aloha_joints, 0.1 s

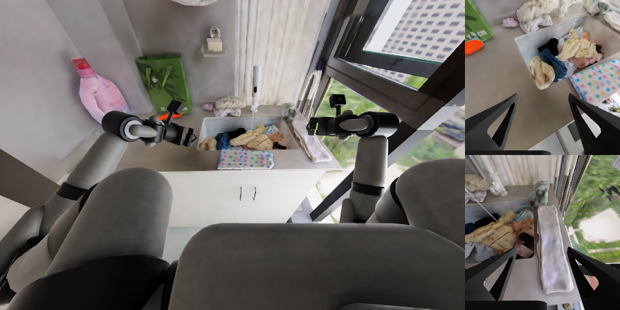R joints -1 17 23 -139 35 84 9, 557 -302 138, 81 -4 -58, -6 -100 0, 89. L joints 5 56 25 -141 66 66 -3, 517 248 127, 70 -33 -64, -42 -91 0, 89. Torso joints 584. Base. Camera 64 61 471, 70 0 -71, 0 -100 0
[0.093, 0.977, 0.440, -2.455, 1.149, 1.159, -0.058, 0.99, -0.022, 0.303, 0.393, -2.428, 0.606, 1.473, 0.152, 0.99, 0.584, 0.000, 0.000, 0.000]

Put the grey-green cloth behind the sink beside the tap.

[0.094, 0.977, 0.440, -2.455, 1.149, 1.159, -0.058, 0.99, -0.022, 0.303, 0.393, -2.428, 0.606, 1.473, 0.152, 0.99, 0.584, 0.010, 0.000, 0.002]
